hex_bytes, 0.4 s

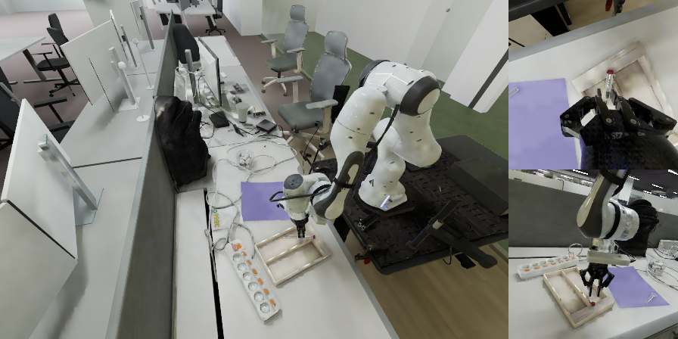R 211 889 538, 24 97 0, -10 2 -100, 28. Camera 931, 0 68 73, 100 1 0

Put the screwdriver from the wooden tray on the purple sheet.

7EF7FF81F80280380FB13
